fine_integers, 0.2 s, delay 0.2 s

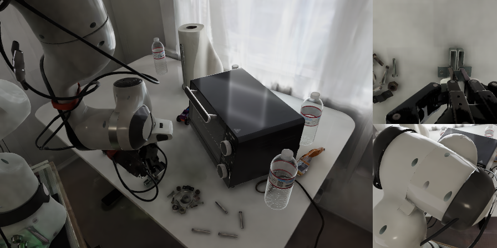R 327 2 18, 0 0 -100, -30 95 0, 11. Camera 190 -541 647, 35 70 -62, 86 -51 -9
32658,207,1818,-4791,31009,-10,1079

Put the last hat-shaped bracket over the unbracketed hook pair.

32658,207,1818,-4791,31009,-10,2602
